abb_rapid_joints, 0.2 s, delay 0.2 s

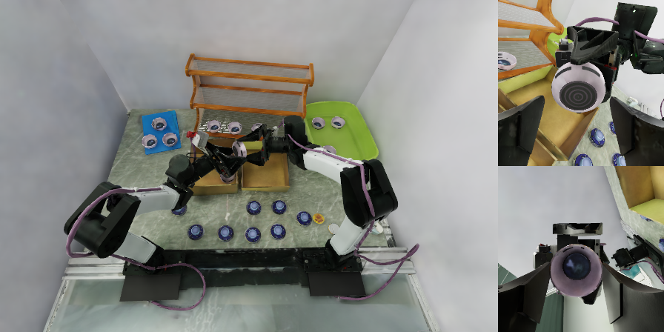R joints 23 101 60 16 -54 98, 334 6 221, 19 95 -24, -48 -12 -87, 64. L joints -30 88 29 66 24 -32, 315 28 216, 59 -79 14, -74 -47 48, 87. Camera -129 6 854, 53 -3 -85, -2 -100 2
T_ROB_R: MoveAbsJ [22.5,100.5,60.5,16.2,-53.9,97.9], vmax, fine, tool0;
T_ROB_R: g_MoveTo 64.1;
T_ROB_L: MoveAbsJ [-30.0,87.6,29.2,65.9,23.7,-32.3], vmax, fine, tool0;
T_ROB_L: g_MoveTo 87.0;

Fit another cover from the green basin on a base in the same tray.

T_ROB_R: g_MoveTo 50.2;
T_ROB_L: MoveAbsJ [-30.2,88.1,30.8,67.2,22.7,-32.7], vmax, fine, tool0;
T_ROB_L: g_MoveTo 87.5;
